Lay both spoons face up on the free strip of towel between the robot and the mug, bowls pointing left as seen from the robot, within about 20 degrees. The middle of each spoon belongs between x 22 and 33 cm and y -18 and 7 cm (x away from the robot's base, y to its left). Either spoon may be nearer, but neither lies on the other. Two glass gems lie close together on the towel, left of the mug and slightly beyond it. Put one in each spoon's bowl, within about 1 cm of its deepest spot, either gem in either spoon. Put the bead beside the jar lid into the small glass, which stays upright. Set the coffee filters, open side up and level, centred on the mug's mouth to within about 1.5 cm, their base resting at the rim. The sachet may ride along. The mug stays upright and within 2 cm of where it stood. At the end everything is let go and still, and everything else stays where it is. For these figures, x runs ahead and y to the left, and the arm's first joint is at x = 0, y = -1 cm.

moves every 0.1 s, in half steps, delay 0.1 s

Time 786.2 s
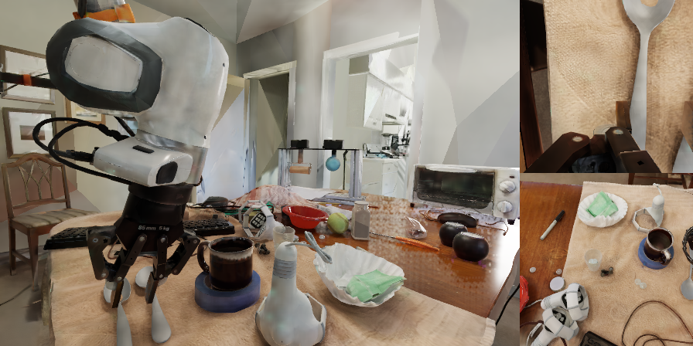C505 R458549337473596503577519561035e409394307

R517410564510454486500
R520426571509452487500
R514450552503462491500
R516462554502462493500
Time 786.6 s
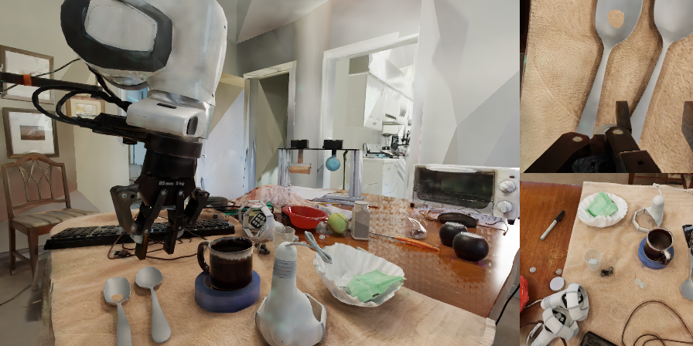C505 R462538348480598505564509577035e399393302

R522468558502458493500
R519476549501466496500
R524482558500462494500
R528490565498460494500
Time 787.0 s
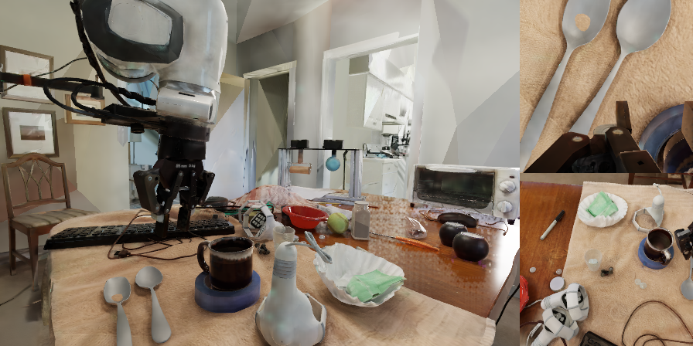C505 R465534357485599505551504586035e399393303

R525496553498466494500
R531506562498464494500
R536516569500460492500
R532518557498466492500
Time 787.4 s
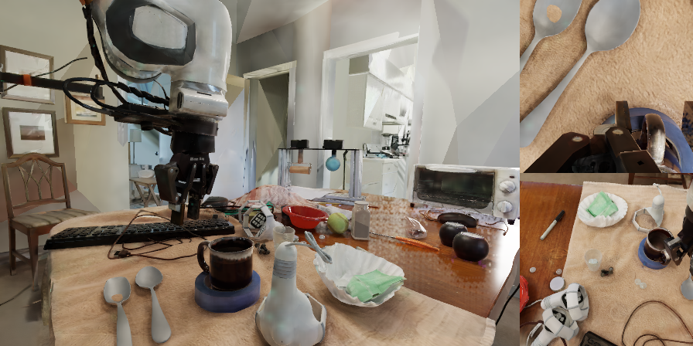C505 R468532366488599504535501594035e403393306

R534534563498462492500
R534546565497458490500
R531544553498466492500
R528556550498464492500
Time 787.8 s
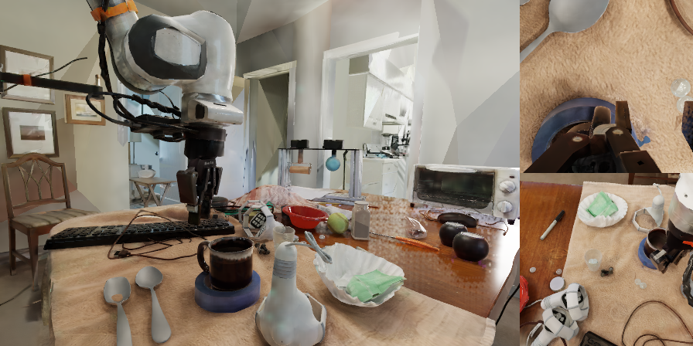C505 R472537375493600502516499599035e411394314

R526562544498464492500
R524560539498466492500
R518558532498470494500
R516554526498474494500
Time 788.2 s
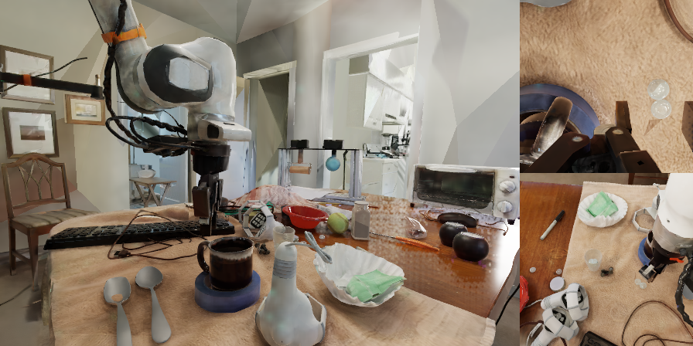C505 R475544380497600501503499600035e418396320

R513546521498476494500
R511536515499480496500
R508530514499484498500
R508524512499488498500
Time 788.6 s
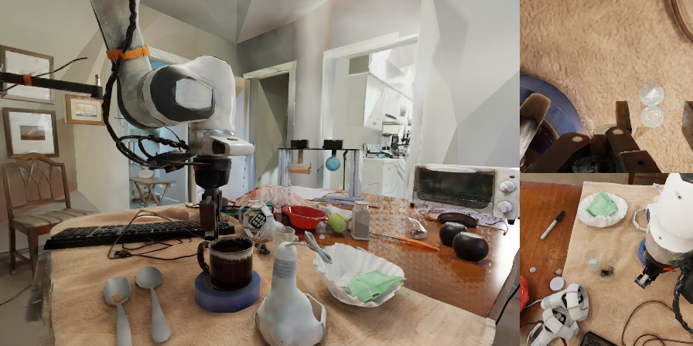C505 R476550382499600501494499600035e423398325

R507522510499488498500
R507520508499490498500
R507522508499492498500
R507522508499494498500
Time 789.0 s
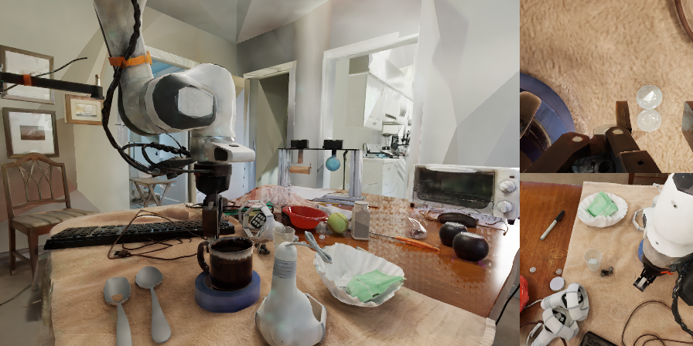C505 R476552382499600501491499600035e425400327

R507518508
R506514506
R506508505
R505504503
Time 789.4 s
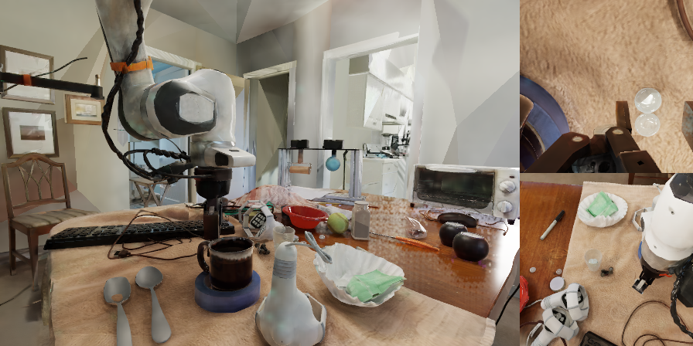C505 R476554383500600501490499599035e426401328

R505502503
R505502503
R503502503
R502504501
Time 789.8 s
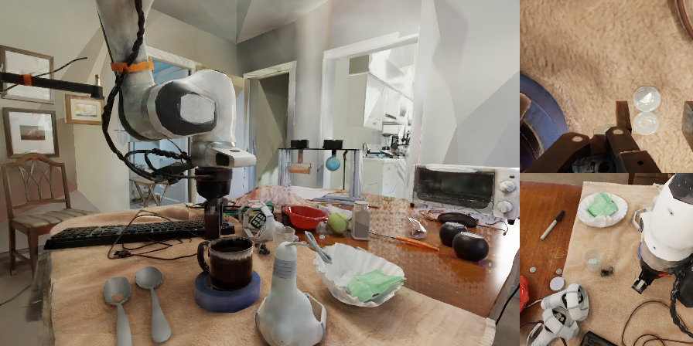C505 R477554383500600501489499599035e427401328

hold
hold
hold
hold
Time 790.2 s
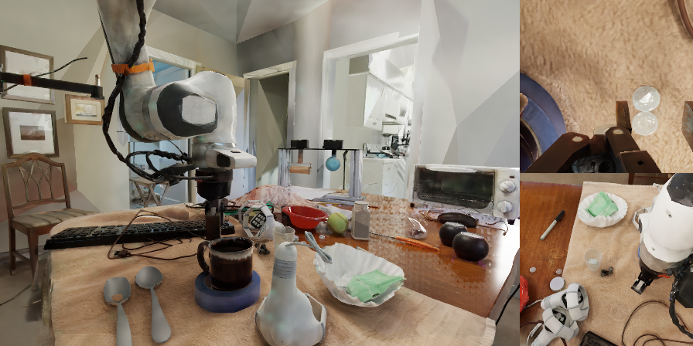C505 R477555383500600500488500599035e427401329

hold
hold
R499512498
R502524499
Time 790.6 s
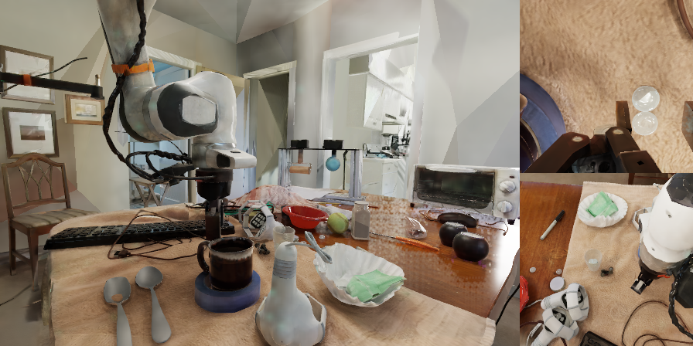C505 R477555384500600500489500599035e428402329

R501532498
R501538498
R502532499
R502524501
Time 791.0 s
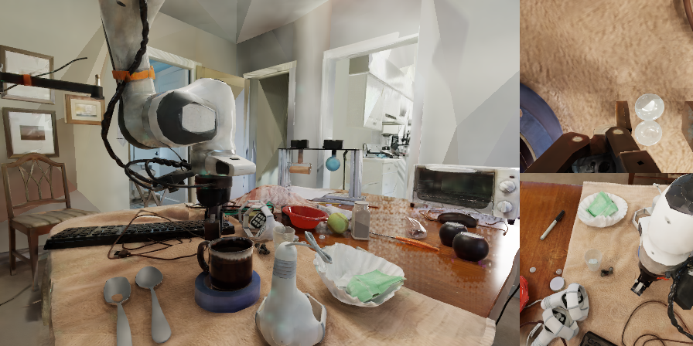C505 R477559383500600500489500599035e430403331

R502518501
R502512501
R502510501
R502512499
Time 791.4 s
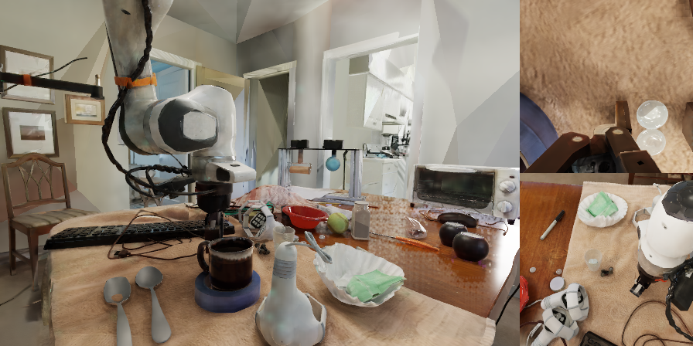C505 R477561383500600501489500599035e432404332

R502512499
R502514499
R502514499498500501466
R502514499498500501466
R499514498498500501469
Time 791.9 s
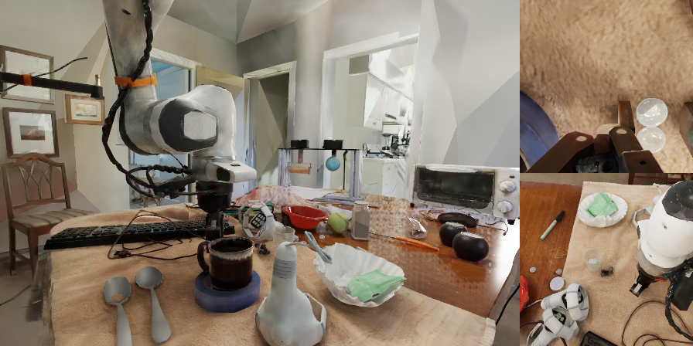C505 R477561384501600501489499599022e432404332

R498514499499500502478
R497512497499500502484
R495512497499500502484
R495512497499500502484
R495512497
R497512497
R497512497
R495512497
R491500492
R488486487
R467470466496490507490
R448454445493480511490
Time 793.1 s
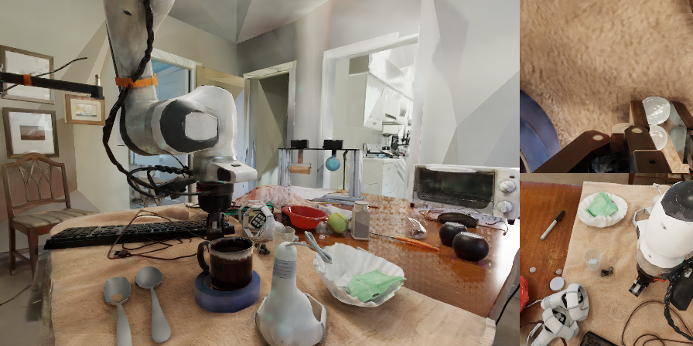C505 R477561384501600500489500599017e431404332

R429444425492472515490
R419436412491468517490
R419432412493470517490
R419434412495470516490
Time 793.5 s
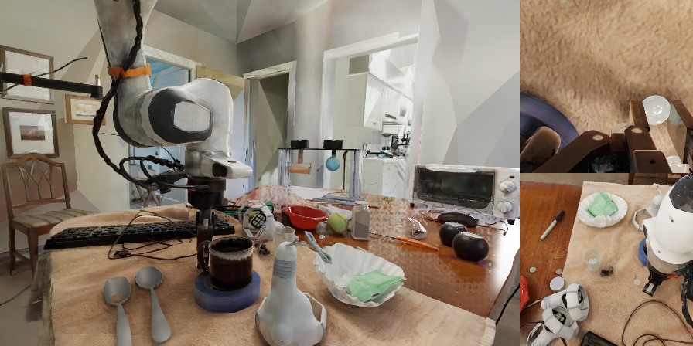C505 R468556374492600495474503596017e425400326

R417436412496468516490
R417442412496468516490
R417448412496470516490
R421454418498472515490
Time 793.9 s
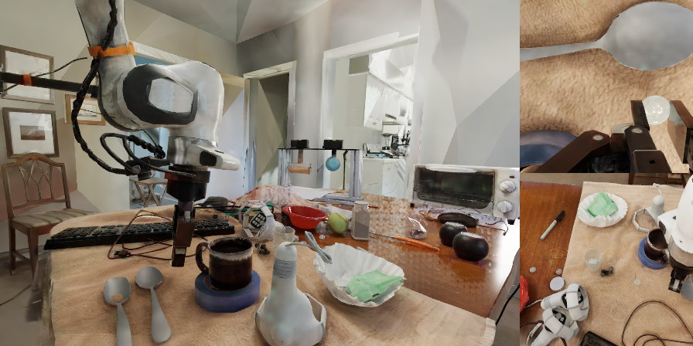C505 R460552365486599490461504592017e417396319

R429460425500474513490
R438468435502478512490
R447474443501482510490
R454478451503486510490
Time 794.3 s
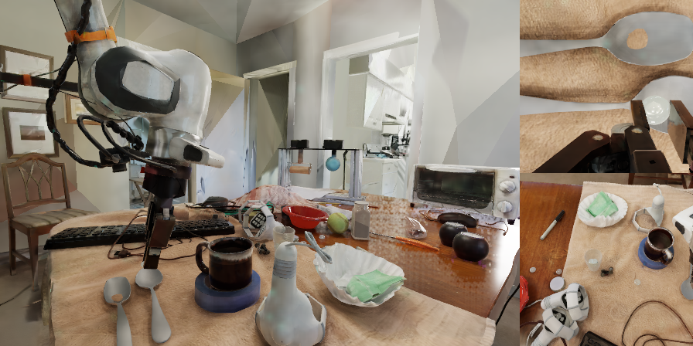C505 R452550356482597487451503587017e411394314

R464480463502490508490
R467484468502492506490
R471486473502494506490
R471488473504494505490
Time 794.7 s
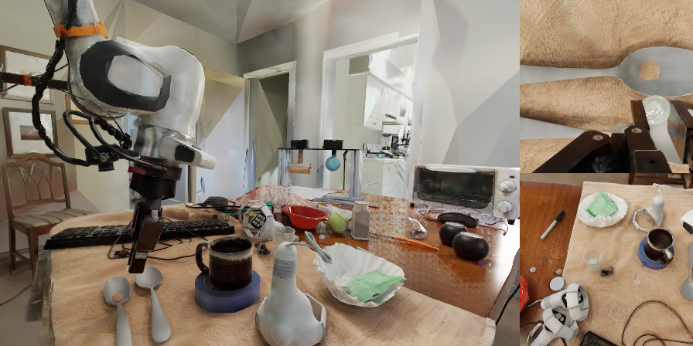C505 R449550353481597485447502585017e408394312

R474488477504494505490
R474490477503496503490
R475492478
R478492482
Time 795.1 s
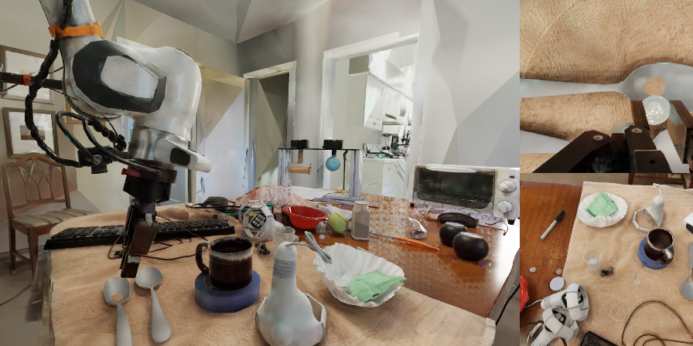C505 R447550351479597485446502584017e408394312

R483490486
R487488491
R489486493
R489486493
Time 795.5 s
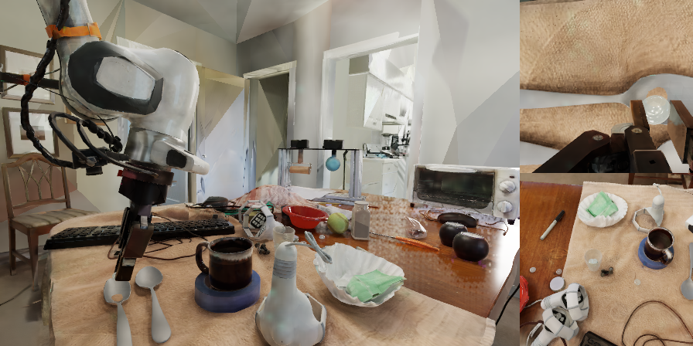C505 R446551350479596484446502584017e407394311

R489486493
R492486494
R494488495
R497492497
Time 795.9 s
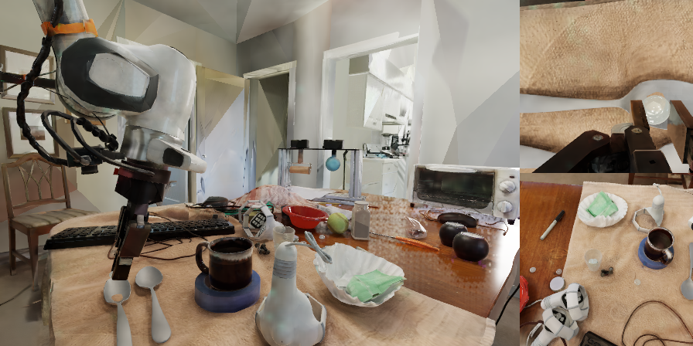C505 R445550349479597486445500584017e405393310

R498496499
hold
hold
hold
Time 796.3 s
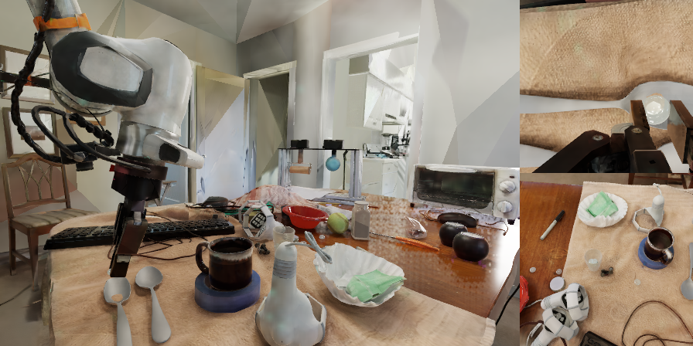C505 R445549349480597487445500584017e403393308

hold
hold
hold
hold
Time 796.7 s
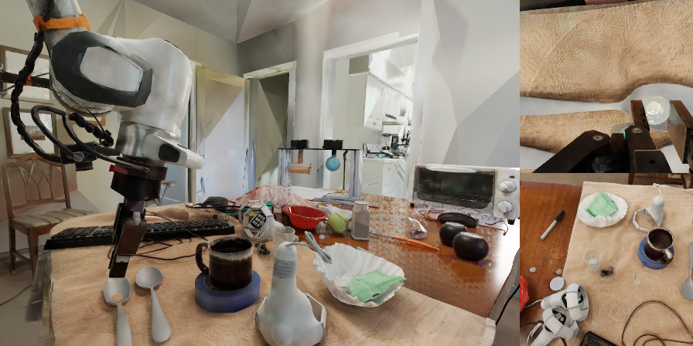C505 R445549349479597486445500584017e404393309

R503502503
R506514505
R506524506
R508524506
R511530507
R512532507
R512532507
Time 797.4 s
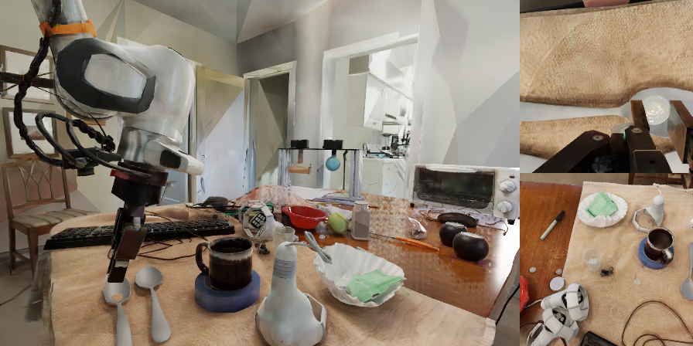C505 R444552349478596485445500584017e407394311

R512530507
R512528507
R512528507
R512524505
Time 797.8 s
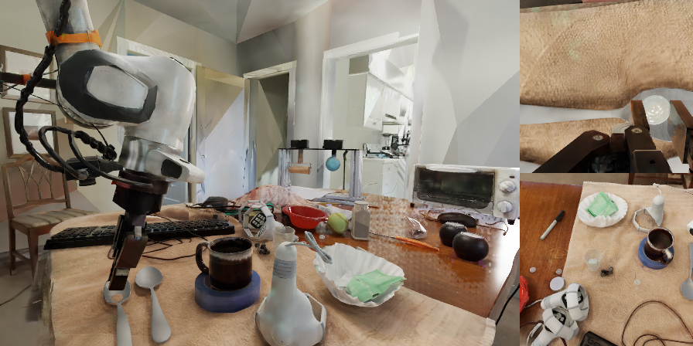C505 R444555349478596485445500584017e411394314

R512522505
R512518505
R512512505
R512510505
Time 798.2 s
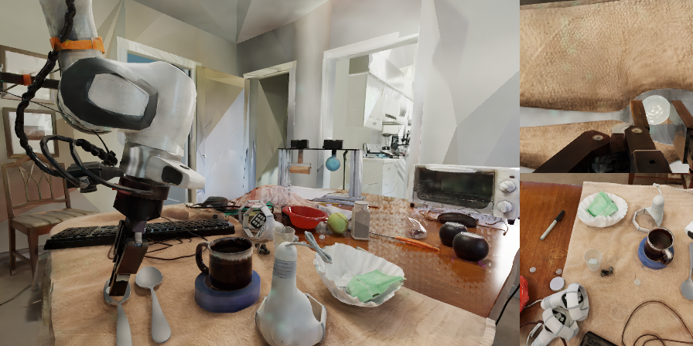C505 R444557349477596485446500584017e413395316

R514508504
R513506502503500497514
R511506501501500498507
R506504500501500498507
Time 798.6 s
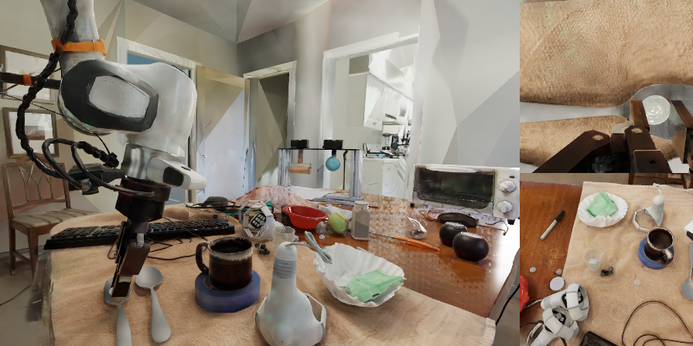C505 R445557350478597486446500584025e414395316

R504502499
hold
hold
hold
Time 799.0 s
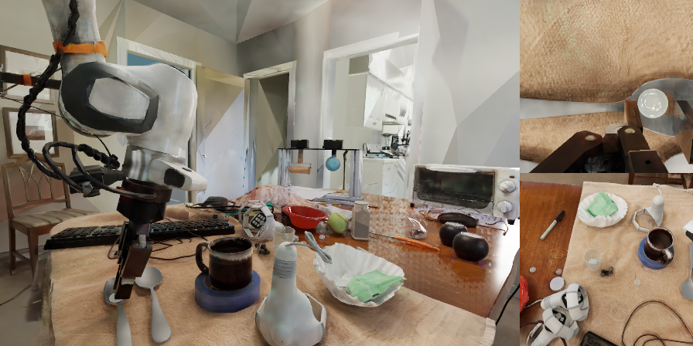C505 R446558350479597487446500584024e415395317

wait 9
R500490500
R502482501
R503466503
R503452503
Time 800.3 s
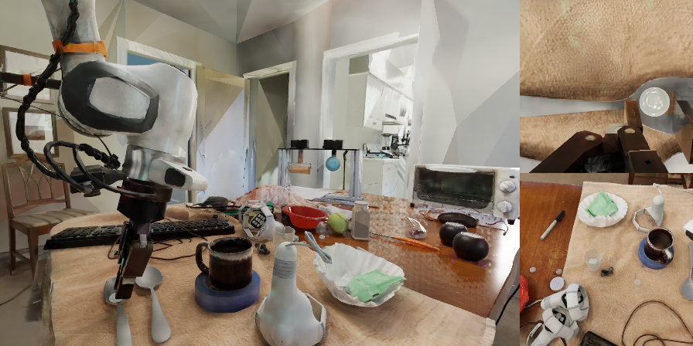C505 R447557350479597487446500584024e413395315

R515426514501500498507
R527404527503500495507
R551394551506500492500
R568390571507500488500
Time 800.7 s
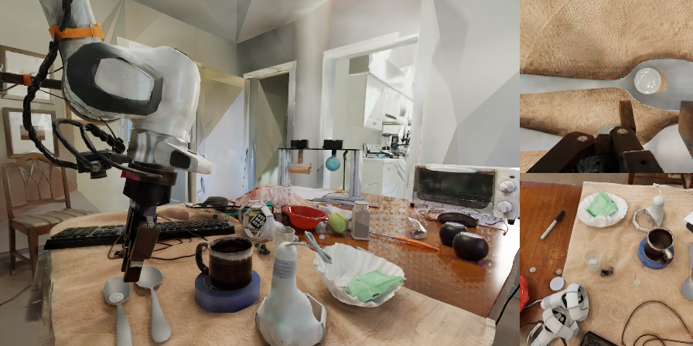C505 R451548353482598489445500584031e407394311

R571412577507500488500
R569434575505502490500
R563456571502502493500
R542474550
